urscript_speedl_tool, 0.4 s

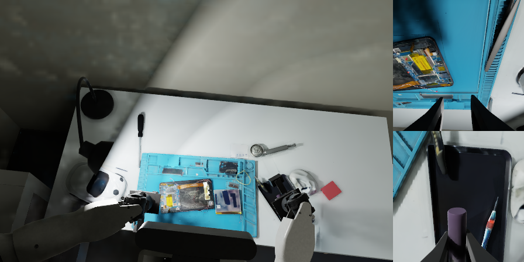R 327 1255 310, 0 96 29, 88 -14 46, 17. L -143 1236 316, 9 93 35, -99 5 13, 28. Camera 1326, 1 91 42, 100 -2 0

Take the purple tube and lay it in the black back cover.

speedl(in_tool([-0.039, -0.001, 0.077, -0.07, -0.04, -0.01]), a=5) # right
rq_move(226) # right
speedl(in_tool([0.033, 0.052, -0.006, -0.12, 0.27, 0.13]), a=5) # left
rq_move(176) # left
